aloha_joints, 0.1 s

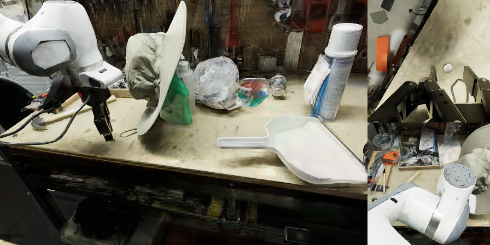R joints -20 3 -7 -142 0 147 32, 430 -213 36, 0 0 -100, 85 52 0, 41. Camera -21 -613 430, 77 28 -57, 28 -95 -9
[-0.345, 0.049, -0.116, -2.472, -0.005, 2.559, 0.551, 0.46]

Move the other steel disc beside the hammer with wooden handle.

[-0.346, 0.057, -0.116, -2.464, 0.007, 2.557, 0.557, 0.46]
